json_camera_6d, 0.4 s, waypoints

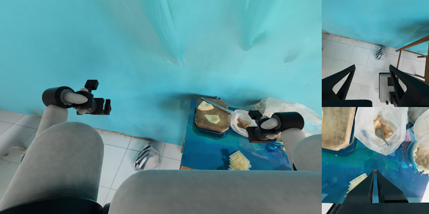R 440 153 641, 11 43 89, 99 -4 -11, 7. L -283 9 612, -1 15 99, 100 0 1, 89. Base. Camera 645, 0 -70 -72
{"right": {"position": [0.440, 0.153, 0.641], "rotation": [0.012, -0.900, 0.436, 0.993, -0.040, -0.109], "gripper": 0.007}, "left": {"position": [-0.283, 0.009, 0.612], "rotation": [0.002, -0.988, 0.153, 1.000, 0.003, 0.008], "gripper": 0.089}, "base": [0.000, 0.000, 0.000]}

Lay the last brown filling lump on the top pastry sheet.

{"right": {"position": [0.422, 0.185, 0.612], "rotation": [-0.060, -0.898, 0.436, 0.997, -0.078, -0.022], "gripper": 0.006}, "left": {"position": [-0.284, 0.009, 0.611], "rotation": [0.004, -0.989, 0.146, 1.000, 0.004, 0.004], "gripper": 0.089}, "base": [0.000, 0.000, 0.000]}
